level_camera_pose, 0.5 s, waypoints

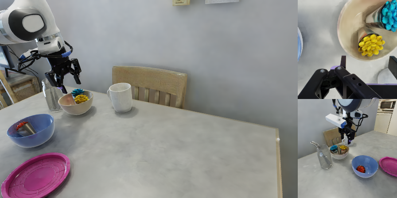R -342 287 722, 11 99 11, 49 -15 86, 70. Camera 431, -3 45 89, 100 8 0
R415572431511599511549485586070

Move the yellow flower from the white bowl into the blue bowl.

R418572436509599510556486582069
